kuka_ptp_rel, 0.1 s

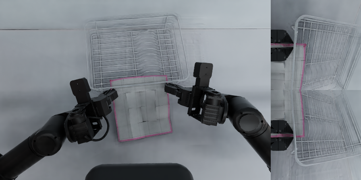R joints 3 -52 9 -133 -110 42 -54, 393 -162 79, 50 34 -80, 9 -94 -34, 9. L joints -7 45 -36 -139 100 20 74, 371 67 79, 55 -25 -80, 8 -93 35, 9. Camera 150 6 854, 29 -4 -96, -2 -100 4

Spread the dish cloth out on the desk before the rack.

R: PTP_REL {A1 -0.02, A2 -0.06, A3 -0.03, A4 0.02, A5 -0.06, A6 0.05, A7 0.00}
R: GRIP(0.0)
L: PTP_REL {A1 0.02, A2 0.00, A3 0.00, A4 -0.06, A5 0.03, A6 -0.02, A7 0.01}
L: GRIP(0.0)
